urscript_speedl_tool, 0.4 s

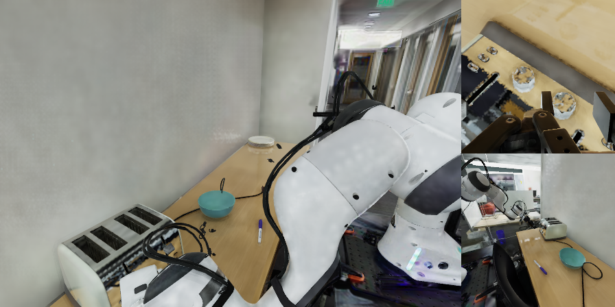R -186 532 399, -24 65 72, -40 60 -69, 38. Camera 621, 0 34 94, 100 0 0

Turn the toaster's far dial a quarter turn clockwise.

speedl(in_tool([-0.019, 0.003, 0.081, 0.00, 0.00, 0.00]), a=5)
rq_move(144)
